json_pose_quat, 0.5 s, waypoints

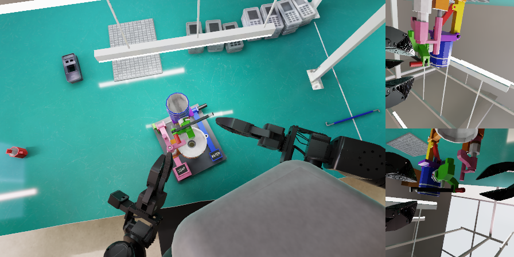R 329 -59 291, 53 84 -9, -11 17 98, 34. L 273 106 244, 78 -49 40, -24 37 90, 36. Camera 168 51 861, 27 -6 -96, -21 -98 0
{"right": {"position": [0.329, -0.059, 0.291], "rotation": [0.245, 0.137, 0.726, 0.628], "gripper": 0.034}, "left": {"position": [0.273, 0.106, 0.244], "rotation": [0.768, 0.451, 0.309, 0.334], "gripper": 0.036}}

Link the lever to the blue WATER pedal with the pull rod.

{"left": {"position": [0.265, 0.153, 0.228], "rotation": [0.716, 0.535, 0.190, 0.405], "gripper": 0.037}}
